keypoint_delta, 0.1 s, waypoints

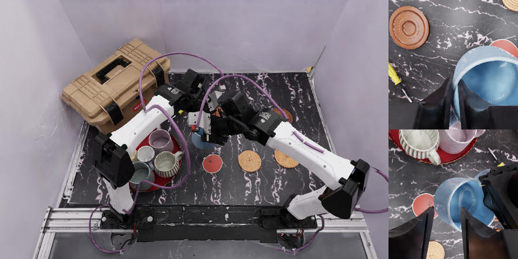R 22 698 401, -73 65 20, 0 -30 95, 35. L 21 752 501, 58 79 22, 26 8 -96, 7. Camera 947, -2 86 52, 100 2 0

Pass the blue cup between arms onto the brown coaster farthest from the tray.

R500500500500498504500502496 L501500500499497509502498496
